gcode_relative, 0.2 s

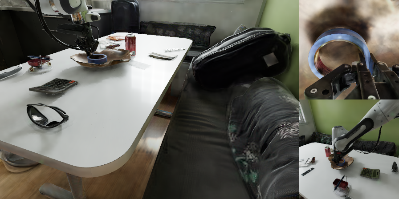R 746 305 44, 15 4 -99, -32 95 -1, 12. Camera 269 -507 322, 66 55 -51, 66 -75 4

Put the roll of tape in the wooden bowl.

G91 G1 X0.4 Y0.0 Z-0.5 A0.0 B0.0 C0.0 S0.3
